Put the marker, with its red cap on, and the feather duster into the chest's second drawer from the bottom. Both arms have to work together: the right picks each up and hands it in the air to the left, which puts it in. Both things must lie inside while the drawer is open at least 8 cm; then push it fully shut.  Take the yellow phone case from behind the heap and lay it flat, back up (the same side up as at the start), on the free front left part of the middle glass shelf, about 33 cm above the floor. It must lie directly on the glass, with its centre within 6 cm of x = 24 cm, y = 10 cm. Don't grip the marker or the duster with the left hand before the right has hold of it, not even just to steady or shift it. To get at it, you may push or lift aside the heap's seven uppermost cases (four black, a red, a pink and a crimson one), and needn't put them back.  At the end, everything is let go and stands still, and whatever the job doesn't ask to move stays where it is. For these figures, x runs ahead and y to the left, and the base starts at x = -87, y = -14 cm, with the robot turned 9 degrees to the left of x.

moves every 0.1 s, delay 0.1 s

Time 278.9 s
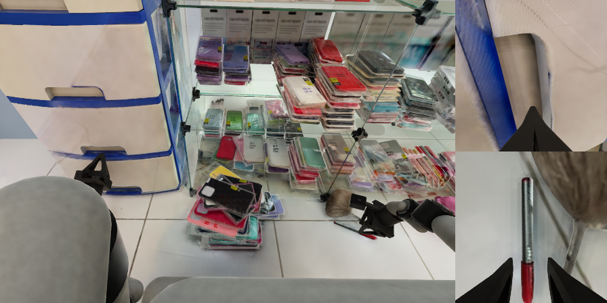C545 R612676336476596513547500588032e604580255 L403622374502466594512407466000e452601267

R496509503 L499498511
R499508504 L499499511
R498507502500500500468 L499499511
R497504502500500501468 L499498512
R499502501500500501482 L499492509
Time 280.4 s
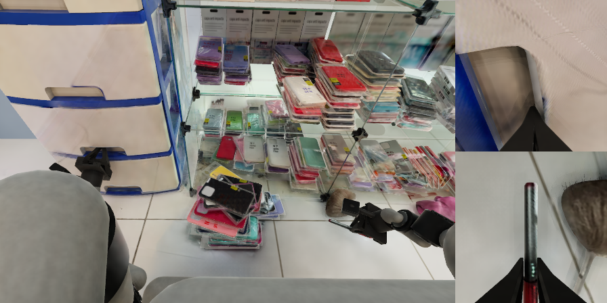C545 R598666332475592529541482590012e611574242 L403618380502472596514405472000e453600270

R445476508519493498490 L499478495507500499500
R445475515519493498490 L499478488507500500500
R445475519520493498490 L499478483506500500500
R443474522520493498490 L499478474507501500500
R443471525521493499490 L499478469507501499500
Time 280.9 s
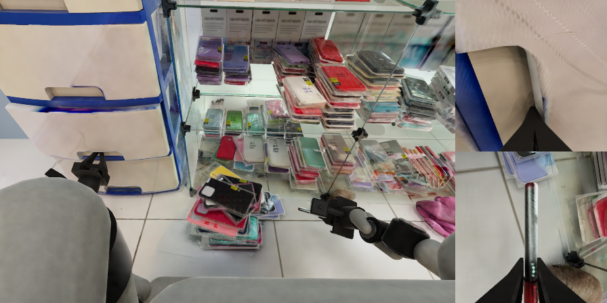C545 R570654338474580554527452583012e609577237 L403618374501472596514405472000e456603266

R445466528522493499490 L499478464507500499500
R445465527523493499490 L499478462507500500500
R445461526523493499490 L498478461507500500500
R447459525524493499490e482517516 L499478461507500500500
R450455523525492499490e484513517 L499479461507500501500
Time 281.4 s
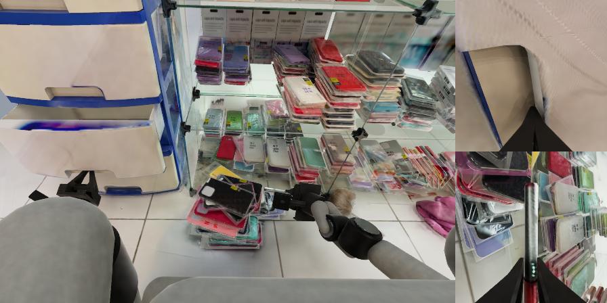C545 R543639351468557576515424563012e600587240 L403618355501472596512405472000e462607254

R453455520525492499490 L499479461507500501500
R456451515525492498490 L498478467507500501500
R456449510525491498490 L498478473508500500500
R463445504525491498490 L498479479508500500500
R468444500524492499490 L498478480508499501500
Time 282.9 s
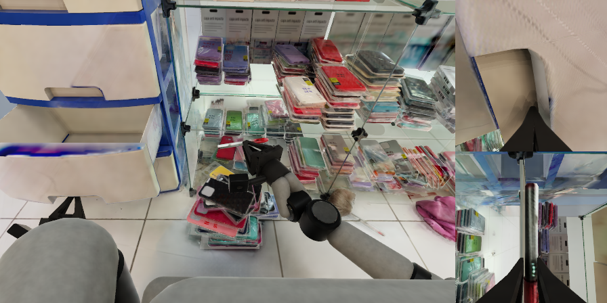C545 R511596357449501586500400501012e593591252 L402619336501465594512407465000e465609241

L499502499
L499502499
L499502499
L499502499
L499502499
L499502499
L499502499
L499502499
L499502499
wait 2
L500499484500501501540
L499496468500501502540
L494474463498505508537
L490452471498510514517
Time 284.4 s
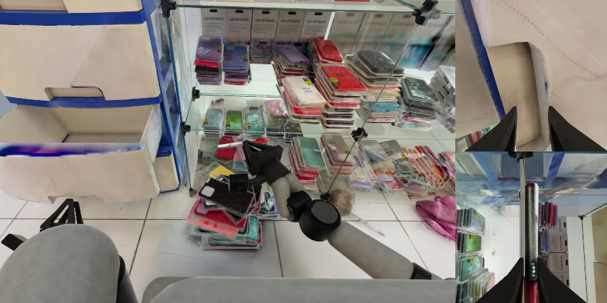C545 R511596357449500586500400500012e593591252 L401619328503467594514407467034e463609237

L494436483497515520505
L500434486496516521500
L510439491495517522500
L517445497495517523500
L529452506495518523500
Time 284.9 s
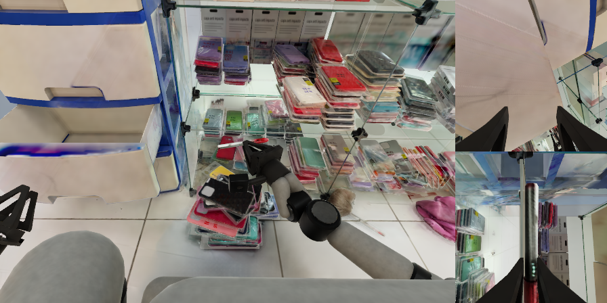C545 R511596357449500586500400500012e593591252 L400591319533478592537413466044e447604228

L535457511495517523500
L545468518495518523500e467481495
L549474522495517523500e467480499
L556483528495517523500
L559489531495517523500
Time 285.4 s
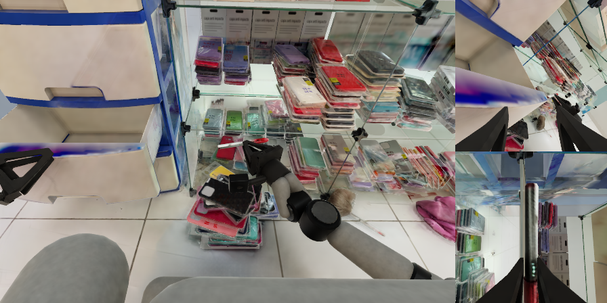C545 R511596357449500586500400500012e593591252 L419573326562504578557429458044e431594227

L561493533496517523500
L560496533496516523500
L561503532495516523500e465469532
L559504531495516523500e462459536
L555506528496515522500
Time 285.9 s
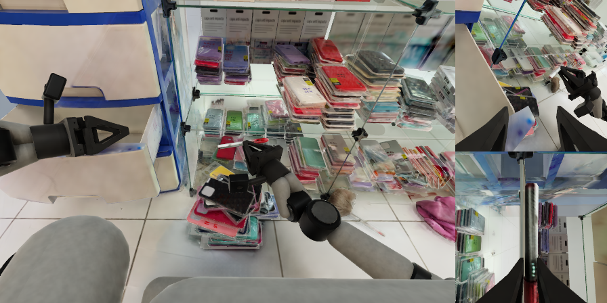C545 R511596357449500586500400500012e593591252 L449573341573536558567449446044e418583241

L552506525497515521500
L544504522498514520500
L537504520499512520500
L530502518500511518500
L526501517500510517500
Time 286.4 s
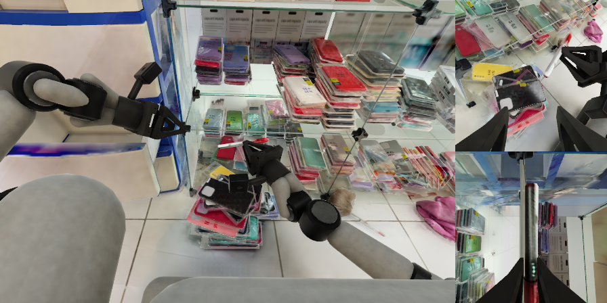C545 R511596357449500586500400500012e593591252 L473580351570563535565466432044e407561261

L524499516501510516500
L527498514500511516500
L530501510498513515500
L531503509498513516500e525476539
L529503507498514518500e528468536
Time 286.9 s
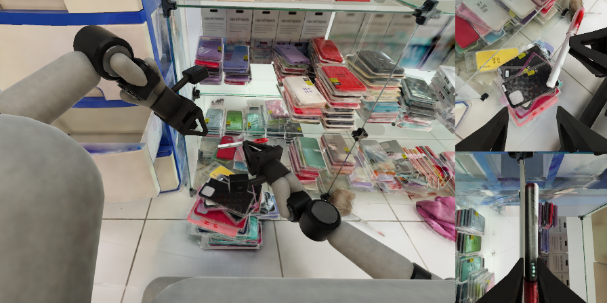C545 R511596357449500586500400500012e593591252 L485585356553582521559482422044e415547280

L528504505498515519500
L526502503498516520500
L524504499497516521500
L520504495497516522500
L517503494497516522500e543457517
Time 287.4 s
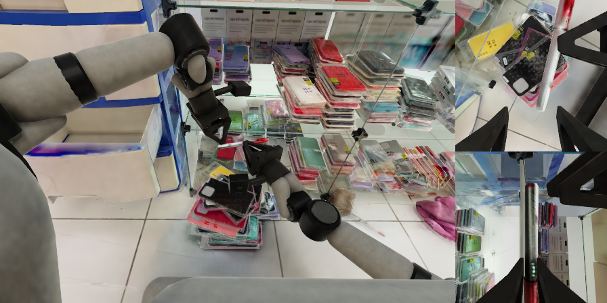C545 R511596357449500586500400500012e593591252 L495592356525597505541494409044e430532294

L513505493498514518500e538466512
L512506496499512514500
L508514499500506508500
L506524499500503503500
L502519499500501501460
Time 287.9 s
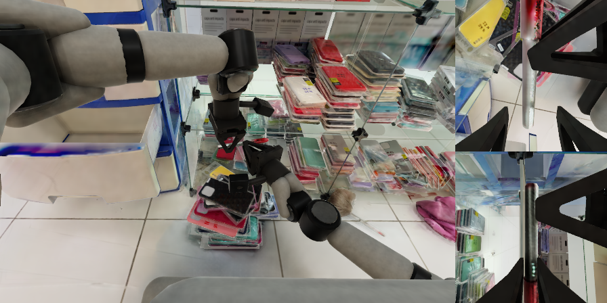C545 R511596357449500586500400500012e593591252 L499597353501600499526499403044e444521299

L500511498500500501460
L502502500501501500470
L504500498499501500490
L503499499499501500491
L504500499500501500491
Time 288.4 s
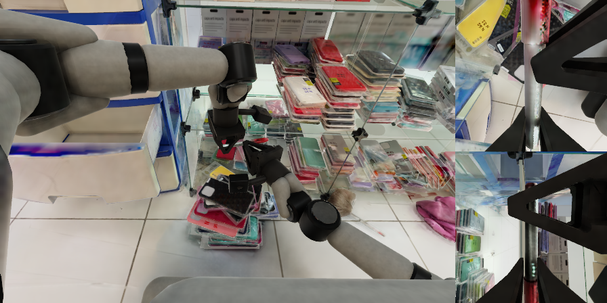C545 R511596357449500586500400500012e593591252 L498601353500600499526500403010e445523300

L504500499
L503500499
L503500499
L503500499
L503500499
L503500499
L502500499
L502500499
L502501499
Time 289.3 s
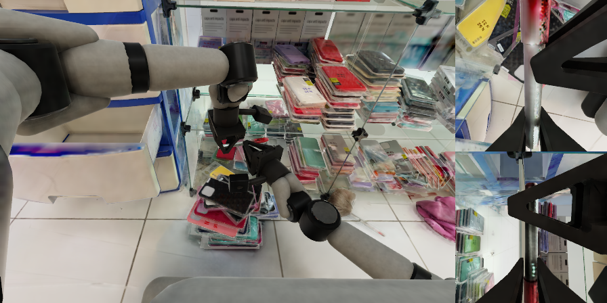C545 R511596357449500586500400500012e593591252 L498601353499600500526500403010e445523300

L502501499
hold
L502501499
L501501499
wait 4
R500501500500500500523
R500501500500500500523
R500501500500500500520
L493502503
L492502503
L494503503
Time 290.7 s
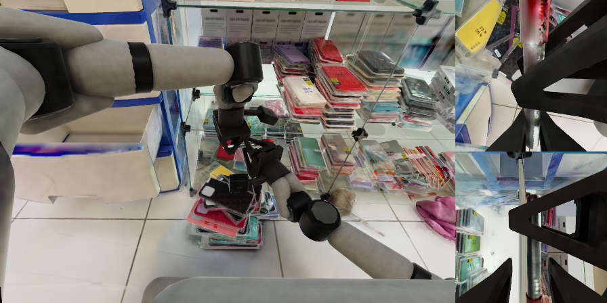C545 R511596357449500586500400500033e593591252 L501600352500600500523500403010e446523301

L495502502
L497502501
L498501501
R510503488499500500495
R520506477497501500495
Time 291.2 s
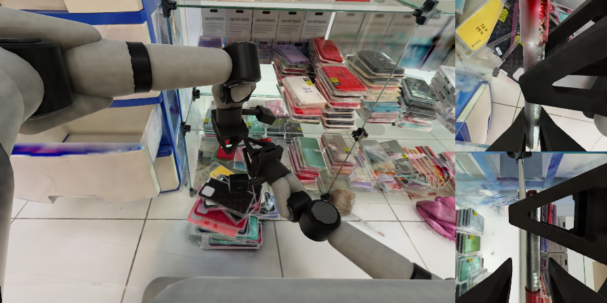C545 R511596356449500586500400500033e594590251 L500600353500600500524500403010e445522300

R532524481490505502500 L495484494500501500491
R539540493483508504500 L491466488500503500491
R544549499479509504500 L478448485500505500491
R546549500479510504500 L467444486501506500491
R547549502478510503500 L450451491501505501491
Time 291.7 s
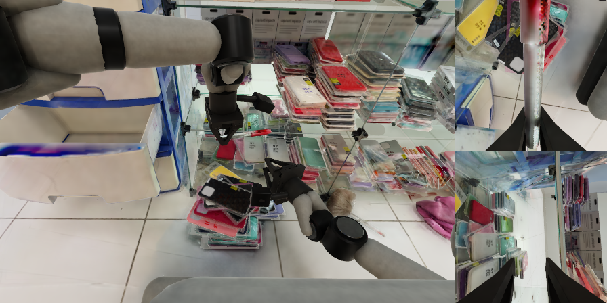C545 R528611351457518588506403523029e601585243 L495586348501600498519498402010e440513294

R547551502478510503500e513486500 L442459496501506501491
R550550503478510503500e513485504 L434471501501505501491
R552546504479510503500 L431478503501504501491
R553541507480509503500 L429488506500504501491
R551541504479509504500 L427493508500503501491
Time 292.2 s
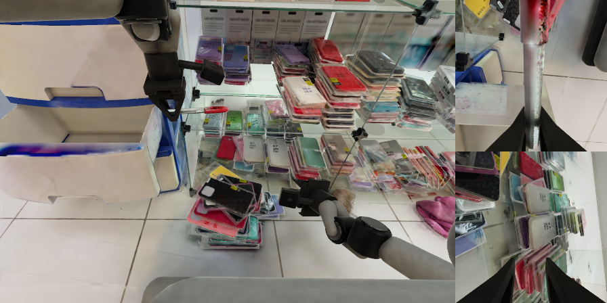C545 R552635352470549582519419555029e607579243 L467570349501600499508499400010e427500274

R553540503479509504500 L427500509500503501491
R554537503480509504500 L429506509499503500491
R556534502480510504500 L431510510499502500491
R556532501480510504500 L431512510500502500491
R557528500480509504500 L434517509
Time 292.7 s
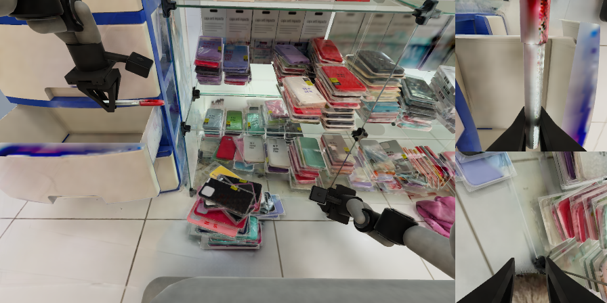C545 R579655351478575563535446577029e609576246 L432570355501600500501500400010e420503266

R557526498480510505500 L435521507499501501491
R557522495480510505500 L447522505
R556520493480510505500 L459521503
R555517490481510505500 L481513502
R553514488482510505500 L496506502
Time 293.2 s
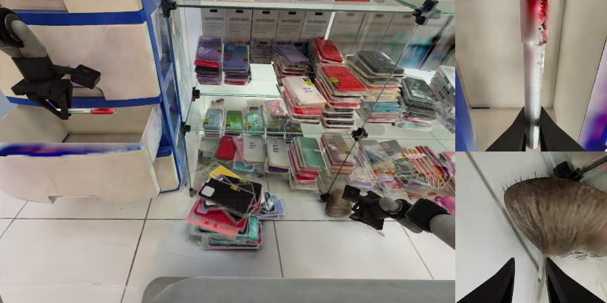C545 R609669345480592534552481583029e608575253 L404578358500600499501499400010e417509269

R542510489486508504500 L506502504
R534507491489506503500 L506500504
R515503498495503502500 L504500503
R503499503
R496499506
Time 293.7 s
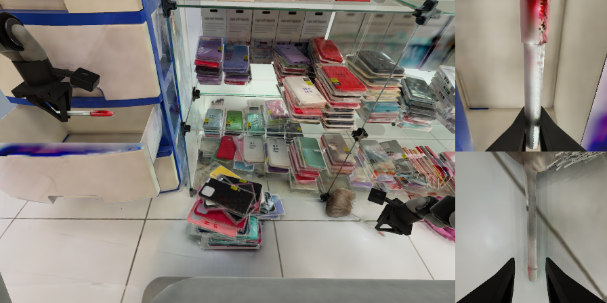C545 R627673338478596516562501579029e605575261 L404579358500600499500499400010e417510270

R497499504
R498500503
R499500502
R499500502
hold
R497509504500498500500 L500518501
R494519507 L500534501
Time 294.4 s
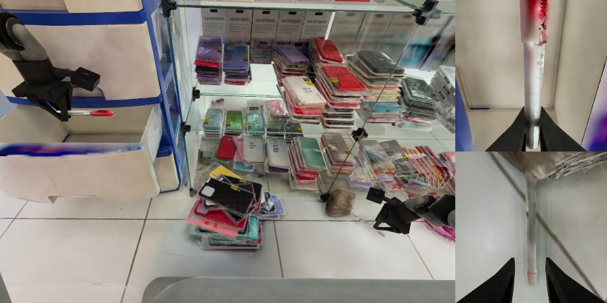C545 R626673339477596517561500579029e604576262 L404579359500600499500499400010e417510271

R492519506 L500549499
R490513504 L499554496
R495508503 L497554496
R499507502 L496552496
R500506500500499500472 L497551496
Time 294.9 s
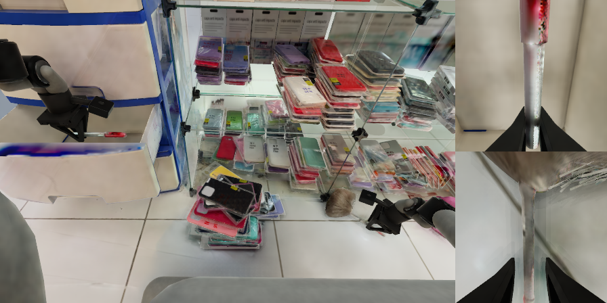C545 R624679341477596517560500580029e598579269 L405599360500600500499500400010e417517275

R497504500500499500472 L498552495
R499502500499500500485 L498545495
L498538495
L498530497
R500502498 L497525499
